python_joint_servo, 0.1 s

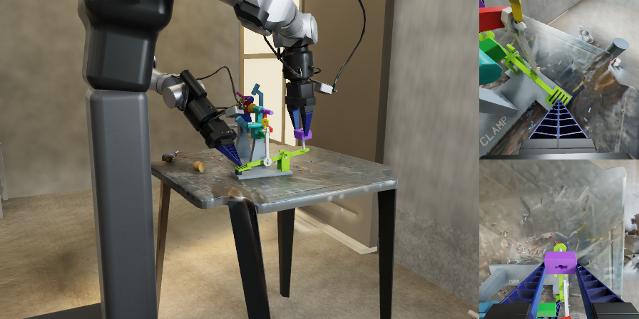R joints -75 -25 65 -60 -64 77 -36, 463 -75 120, 16 -1 -99, -5 -100 0, 52. L joints -18 32 -62 -103 9 32 67, 267 -57 42, 39 -65 -65, -81 -58 9, 0. Camera -218 -1180 325, 39 90 -22, 92 -40 0
right.servo_j([-1.303, -0.437, 1.133, -1.053, -1.125, 1.341, -0.622])
right.gripper.move(0.052)
left.servo_j([-0.316, 0.559, -1.088, -1.799, 0.153, 0.558, 1.166])
left.gripper.move(0.000)

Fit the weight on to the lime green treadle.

right.servo_j([-1.313, -0.423, 1.128, -1.017, -1.143, 1.350, -0.648])
right.gripper.move(0.011)
left.servo_j([-0.317, 0.558, -1.089, -1.796, 0.154, 0.557, 1.166])
